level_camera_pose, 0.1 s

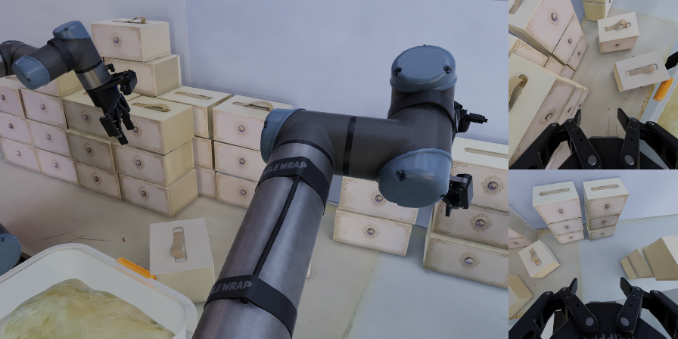R 297 411 633, 29 88 38, 80 -1 -60, 87. L -358 487 1107, 29 95 14, -1 15 -99, 75. Camera 831, 0 47 88, 100 0 0
R574603408529588538580499440087 L411622527529595514499515401075

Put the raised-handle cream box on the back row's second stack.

L436631516528596502462513408069
